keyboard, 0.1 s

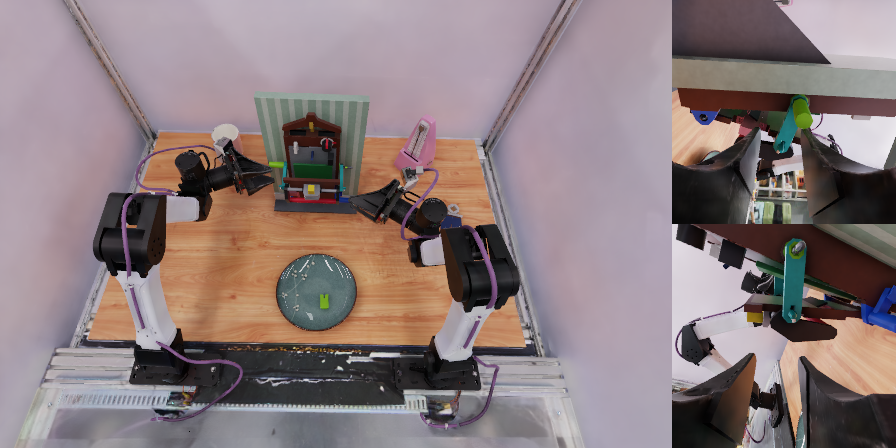R 66 730 493, -83 -8 54, 13 93 34, 39. L -161 735 579, 90 2 43, 1 -100 4, 38. Camera 917, 2 86 50, 100 -2 0

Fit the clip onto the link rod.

R> a4 f1 s14 i1 e1 l2 L> a9 s5 i1 j1 x1
